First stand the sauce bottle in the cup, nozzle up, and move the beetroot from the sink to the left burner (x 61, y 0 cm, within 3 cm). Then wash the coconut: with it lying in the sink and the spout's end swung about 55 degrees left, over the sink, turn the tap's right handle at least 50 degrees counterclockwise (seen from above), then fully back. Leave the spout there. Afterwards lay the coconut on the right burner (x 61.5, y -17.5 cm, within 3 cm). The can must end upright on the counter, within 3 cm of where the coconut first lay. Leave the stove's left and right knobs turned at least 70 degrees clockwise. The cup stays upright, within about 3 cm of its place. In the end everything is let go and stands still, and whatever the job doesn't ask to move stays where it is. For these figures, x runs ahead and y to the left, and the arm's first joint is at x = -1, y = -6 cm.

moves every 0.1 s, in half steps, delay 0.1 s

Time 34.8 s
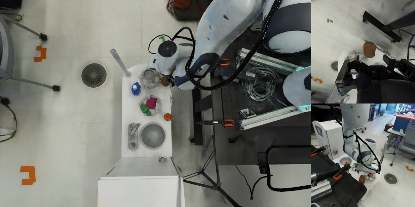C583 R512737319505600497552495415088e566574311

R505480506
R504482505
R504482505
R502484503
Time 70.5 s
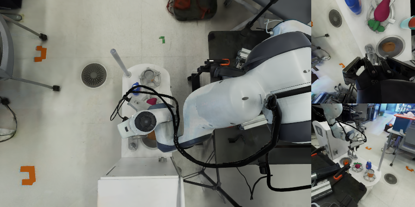C583 R468724250478597497590519462030e564584269

R508492504
R505498504
R502502503
R498504501
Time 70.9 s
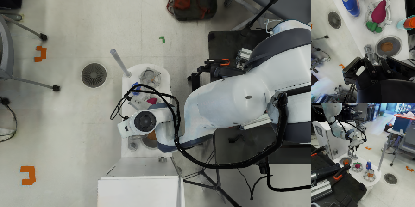C583 R470723251479598497590518460030e564581269

R497506502
R496504501
R494504502
R494504502
R496504501
R496504501
R494504502
R494504502
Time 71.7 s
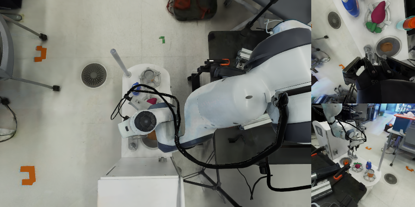C583 R470723251480598497590518460030e564581269

R496504501
R494504499
R494504499
R494504499
R494502499
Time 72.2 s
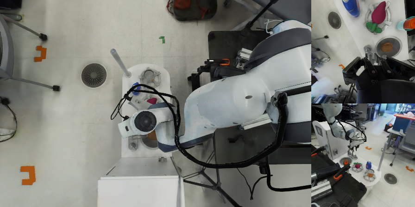C583 R470723251479598498590518461030e564581269

hold
hold
hold
hold
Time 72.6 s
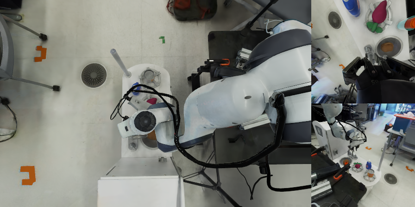C583 R469723251479598498590518461030e564582269

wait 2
R506504505500502497500e500500500
R519514521499512496500e500500500
R538530547497524490500e500500500
R565546576496540485500e500500500
R590558602497556480500e502498499
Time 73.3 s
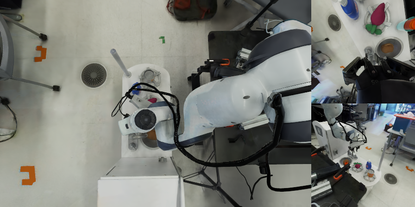C583 R471726255480598499588517455030e564582269

R613562622497568477500e500494497
R628558636497578477500e501492494
R640550645499586478500e501488492
R645540648501588479500e502486489
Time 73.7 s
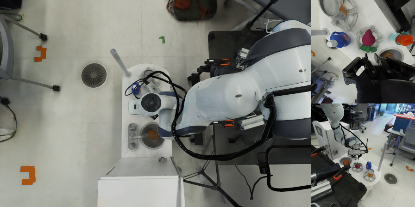C583 R483735271489599502572509431030e563584270

R647528644504588482500e503484488
R643516635506586485500e504482485
R634504620507580490500e504482485
R619496600507570492500e504482482
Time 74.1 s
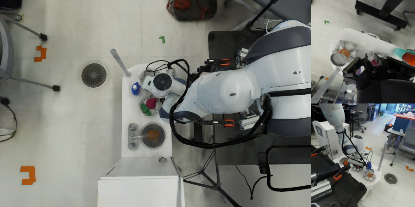C583 R502743296499600505536505407030e563585271

R598490576506558495500e504482482
R571486547505540496500e504482482
R545486519503524498500e504484482
R527486499500514497500
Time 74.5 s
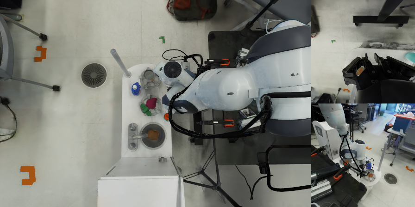C583 R517744312504599509505509401030e563584271

R518484491499508498500
R516486491499506498500
R517486492
R516486495
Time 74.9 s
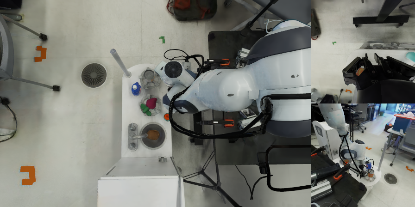C583 R518744312505599509502509400030e563584271

R515486494
R511486494
R506488495
R502490496
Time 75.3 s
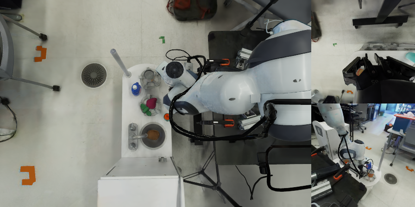C583 R520743311506599510500510400030e564584269

R500494500
hold
hold
R498504501
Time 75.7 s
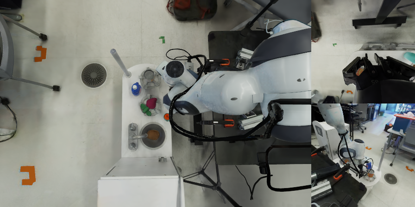C583 R520741311506599509500509400030e564582269

R498504501
R498504501
R498504501
R498504501
R498504501
R498504501
R498504501
R497504500
R497504500
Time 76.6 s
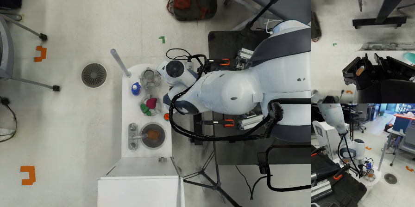C583 R520741311506599509501509400030e564582269

R496504498
R498504497
R498504497
R500520500
R504536502502500503500
R509560506504500505500
R513582510506500508500
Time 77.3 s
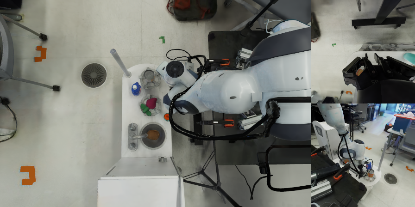C583 R521743311506600508501508400030e564584270

R515596514507498510500
R515602516508498511500
R506578515509498508500
R498570514507500510500
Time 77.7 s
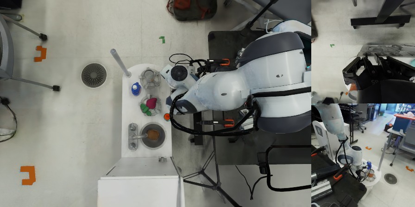C583 R525755311504600509501509400030e563593273

R490558513507500510500
R487546510506500508500
R487542510506498508500
R487540510506498508500
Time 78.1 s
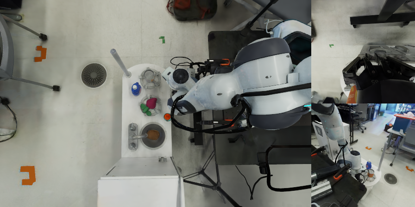C583 R525763312502599510500510401030e564601274

R487536510504500509500
R487532510505500506500e508538517
R490530510505500506500
R490526510505498506500
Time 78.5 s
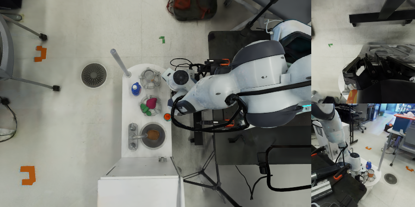C583 R525767312500599510500510401030e565606276

R490526510505500506500
R492526509504500505500
R493522508505498504500
R493516508505498504500
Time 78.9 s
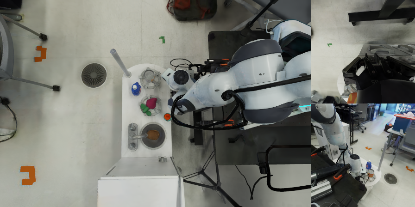C583 R524770312499600510500510400030e566608278

R494512505505498504500
R494508505505498504500
R495506506505500504500
R496506505507500502500
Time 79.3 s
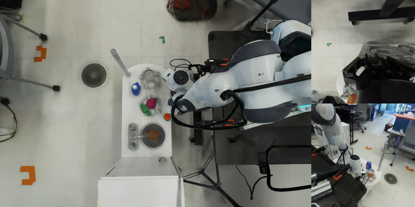C583 R524771312498599510500510400030e566610278

R498506507
R498504504
hold
hold
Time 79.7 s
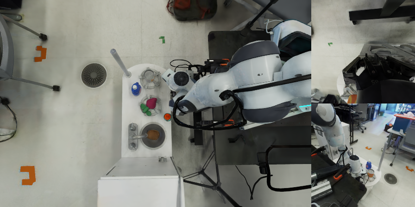C583 R524772313498599512500512401030e567611278

hold
hold
hold
hold
hold
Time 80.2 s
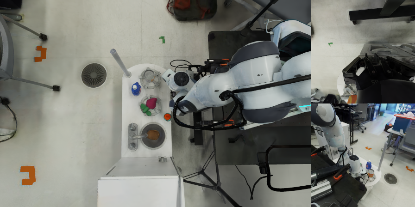C583 R524772313498599512500512401030e567611278

hold
hold
hold
R498496504
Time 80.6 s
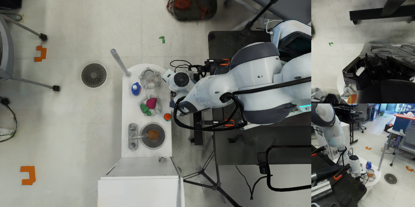C583 R524772313498599513500513401030e567611277

R497496510
R496496515
R497496522
R495494526
R495494526
R495494526e494492535
R496494531e493492538
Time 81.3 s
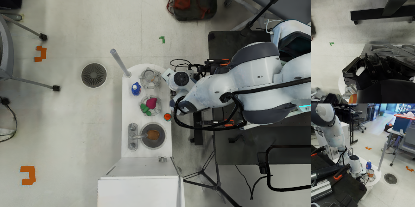C583 R524772314498599514500514401031e567611277

R496492531
R496490531
R495488526
R496486528
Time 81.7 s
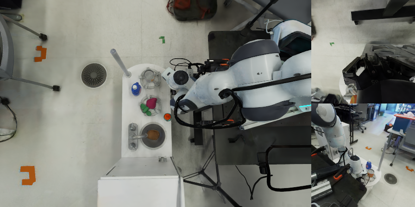C583 R524772316498599514501514401031e567611279

R496486528
R497484530
R497482532
R498480534
R498478534
R499476536
R498476537
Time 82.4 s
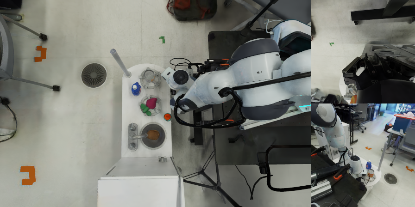C583 R524772316498599513500513401031e567611280

R499476538
R499476538e490472543
R499476538e489472541
R499476538
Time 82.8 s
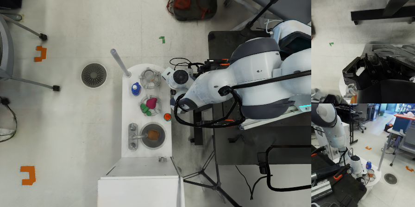C583 R524772316498599513501513401031e566611280

R498476537
R498476537
R498476537
R498476537
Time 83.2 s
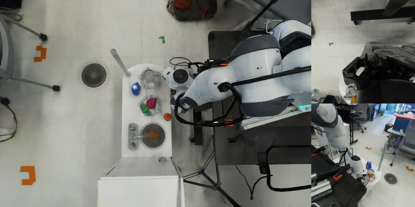C583 R524772316499599512501512401031e566610282

R498476537
R498472537
R501470537
R501468537
R502466536
R502466536
R502468536
R502472536
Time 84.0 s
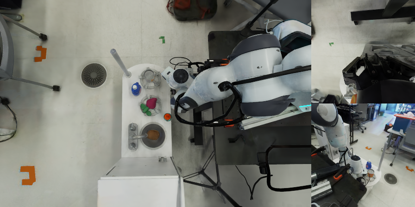C583 R524771316498599512501512401031e566610282

R501474534
R503476533
R503478533
R502482529
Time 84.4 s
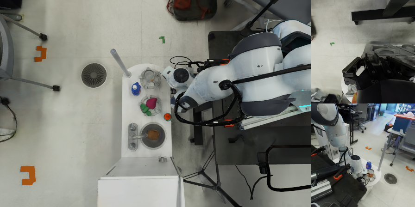C583 R524770318498599513500513401031e565608283

R502486519
R501492502
R502496486494496499500
R507500480495496496500
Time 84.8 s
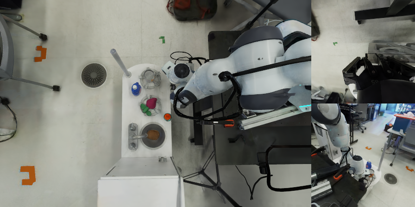C583 R523768323497599514499514401031e565607286

R510504480
R510504487
R510504493
R509504498
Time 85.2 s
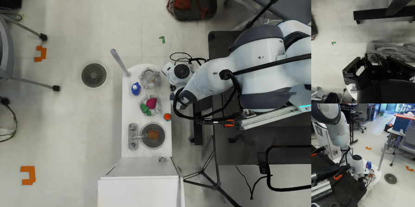C583 R523767321497599513500513401031e565606286

R504502499
hold
hold
hold
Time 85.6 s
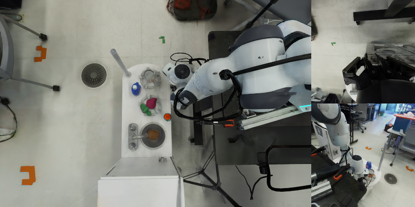C583 R524768320498599512501512401031e565606286

R497502502
R497506502
R495510504
R495514504
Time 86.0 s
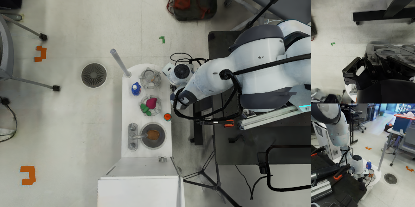C583 R524768320498599512501512401031e565606286

R492516503
R491520504
R491522504
R492526506
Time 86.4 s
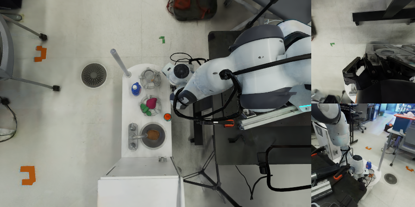C583 R524768320499599511501511401031e565606286

R492524506
R493524508
R493522508
R492520506
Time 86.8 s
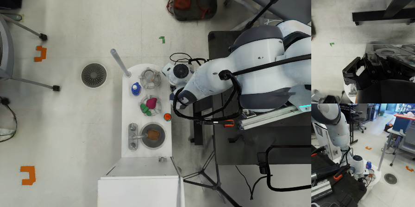C583 R524769320499599511501511401031e565607286

R492518506
R494518505
R495516504
R496512501
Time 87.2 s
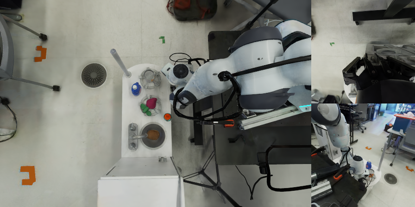C583 R524770320499599511501511401031e565608286

R496508498
R496504498
hold
R497498500
